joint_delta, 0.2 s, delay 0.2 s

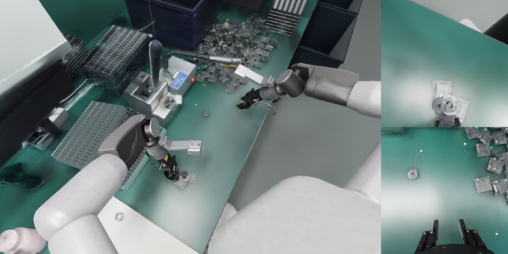R joints 71 85 -96 -98 73 35 7, 446 -402 93, 47 14 -87, 39 -92 6, 34. L joints -86 4 127 -60 -41 0 -68, 364 -11 28, -38 -12 -92, -72 66 21, 25. Camera 123 88 879, 39 -27 -88, -57 -82 0

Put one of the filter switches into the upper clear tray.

R506489500481446497573501 L475510492482491506486490
